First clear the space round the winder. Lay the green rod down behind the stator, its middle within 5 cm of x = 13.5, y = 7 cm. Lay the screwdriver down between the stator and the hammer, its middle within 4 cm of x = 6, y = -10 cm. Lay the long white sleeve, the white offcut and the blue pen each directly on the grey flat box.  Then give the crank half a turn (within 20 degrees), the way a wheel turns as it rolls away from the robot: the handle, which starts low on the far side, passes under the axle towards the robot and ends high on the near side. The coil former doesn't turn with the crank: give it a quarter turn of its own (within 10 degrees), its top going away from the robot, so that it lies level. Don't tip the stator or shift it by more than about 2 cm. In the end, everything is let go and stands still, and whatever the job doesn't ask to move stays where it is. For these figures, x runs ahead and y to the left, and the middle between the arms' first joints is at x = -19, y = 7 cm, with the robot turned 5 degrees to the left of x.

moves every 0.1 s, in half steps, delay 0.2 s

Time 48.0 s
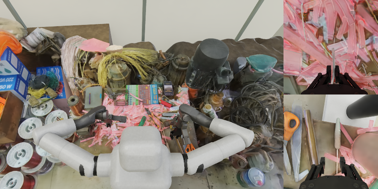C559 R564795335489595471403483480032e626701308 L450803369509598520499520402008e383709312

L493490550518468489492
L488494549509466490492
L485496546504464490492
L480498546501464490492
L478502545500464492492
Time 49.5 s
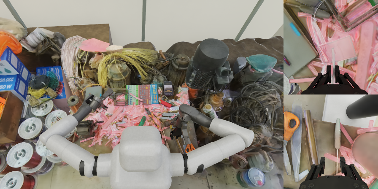C559 R564795335489595471403483480032e626701308 L432803403502593537584518449008e387723314

L458510543498462490492
L461510543498462490492e518502525
L460510545498464490492e520498529
L457508545498464493492
L457510542497462492492
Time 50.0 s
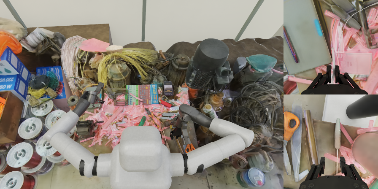C559 R564795335489595471403483480032e626701308 L422805414499594535597509479008e391726319

L461510543498462490492
L458516543500470492492
L460520542500476494492
L457524545500486497492
L460526547
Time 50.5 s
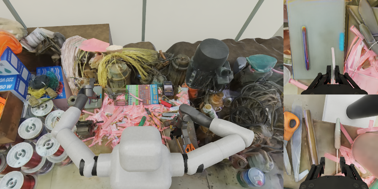C559 R564795335489595471403483480032e626701308 L411809424496594533600501509008e398727326

L466526532
L477522520
L488520511
L495518506
L499516501
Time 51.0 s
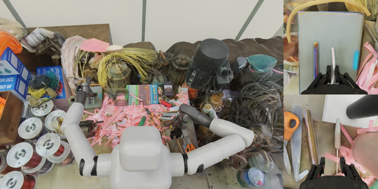C559 R564795335489595471403483480032e626701308 L404815432496594533599500512008e407728334

L499516499e509496508
L500512497499500501514e505492507
L498504496497502503512
L500498500499502501510
L500494500
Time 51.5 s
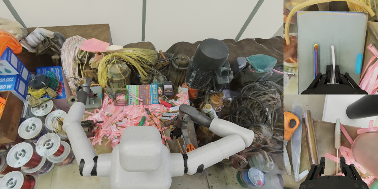C559 R564795335489595471403483480032e626701308 L403818433496594533599500513013e409727336

L500482500
L500468500
L502438489
L506414476
L505440486
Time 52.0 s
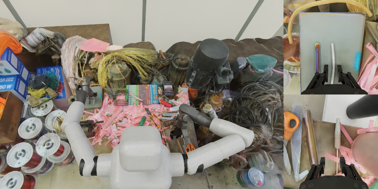C559 R564795335489595471403483480032e626701308 L403813432495595532599501512019e407725335

L506476500
hold
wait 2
L516500479500506500505
L530498460501510499505
L541498445501514499500
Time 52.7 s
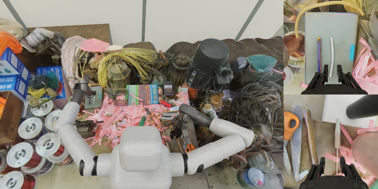C559 R564795335489595471403483480032e626701308 L404804429496594533599501512020e399722330

L542498441500516500500
L545498441500516500500
L545498441500516500500
L544498440501516499500
L544498440501516499500
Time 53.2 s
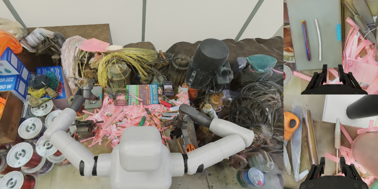C559 R564795335489595471403483480032e626701308 L414803416500594533600500499023e390722320

L542498438500516500500
L544500440500516500500
L544500440500516500500
L544500440500516500500e483484474
L544498440500516500500
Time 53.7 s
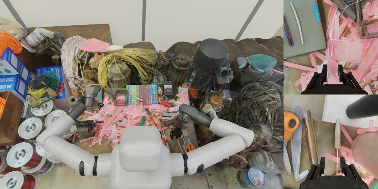C559 R564795335489595471403483480032e626701308 L425802401505594534599500485023e384720311

L542496441500516500500
L542496441501516501500
L542498438501516501500
L543500437500516500500
L542500438500516500500
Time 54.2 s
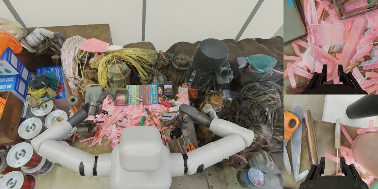C559 R564795335489595471403483480032e626701308 L436801387510594534596500471023e380717305

L538502437500516500500
L532504435500516500500
L523510429503518497500
L517514427504518496500
L504522423504516496500
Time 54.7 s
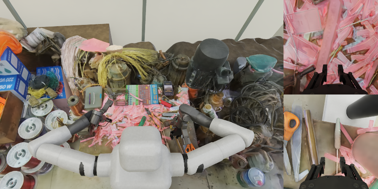C559 R564795335489595471403483480032e626701308 L446801372515593533591501458023e378716298

L498524425507516493500
L488528424505516491500
L482530424505516494500
L478530426505514494500
L479530425504514493500
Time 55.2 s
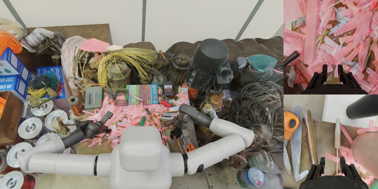C559 R564795335489595471403483480032e626701308 L446805355525589537582500443023e375710283

L476530428504514496500
L476530428505514494500
L471528431505512494500
L458528436504508496500
L461522451503486497500
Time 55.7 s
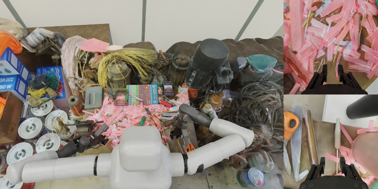C559 R564795335489595471403483480032e626701308 L441811339536584540573501432023e375701271

L463518461501466499500
L471512466501462499500e502484504
L473510467503462497500e500488508
L470510468501462496500
L467510468500460497500
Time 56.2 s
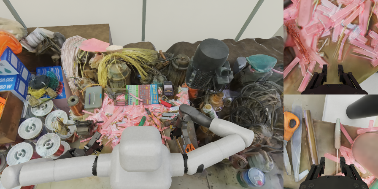C559 R564795335489595471403483480032e626701308 L432815330529581551586502448023e376695267

L469508475501464499500
L478506477501472499500
L482506481501476499500
L492504488500486497500
L495504490500490497500
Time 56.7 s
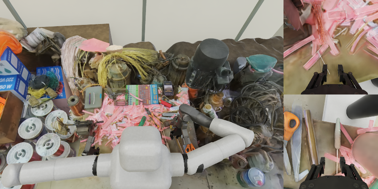C559 R564795335489595471403483480032e626701308 L424816325512579559597502477023e376695268

L491502492501488499500
L488504489500486500500
L488504489500486500500
L488504489501486499500
L492504490500488497500
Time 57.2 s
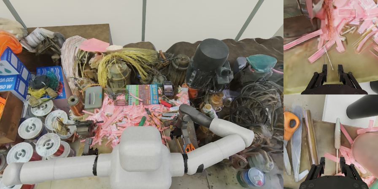C559 R564795335489595471403483480032e626701308 L421817323506579561599501489023e375697269

L495504493
hold
hold
hold
L500504503500500500491
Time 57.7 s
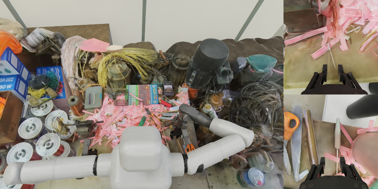C559 R564795335489595471403483480032e626701308 L419817322503579562600500495023e375698270

L500508508500500500491
L499510513500500500493
L499508516
L502508515
L502508515
L502508515
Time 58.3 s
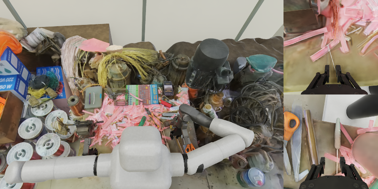C559 R564795335489595471403483480032e626701308 L420819324503579561600500495014e375700271

L501508514
L501506511
L499508507
L499510504
L499510501
